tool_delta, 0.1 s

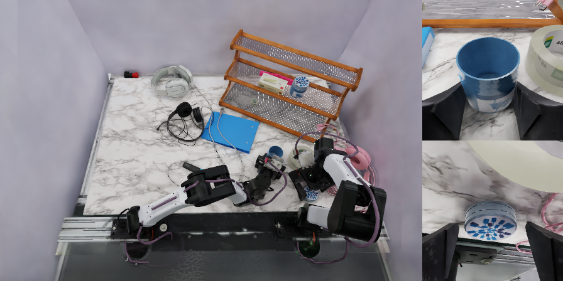R 399 939 300, 1 100 -1, 94 -1 35, 88. L 266 934 446, 46 -2 89, 89 -2 -46, 61. Camera 956, 0 87 49, 100 -1 0

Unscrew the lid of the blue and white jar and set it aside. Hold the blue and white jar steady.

R502503497498500500501 L500500500500500500459
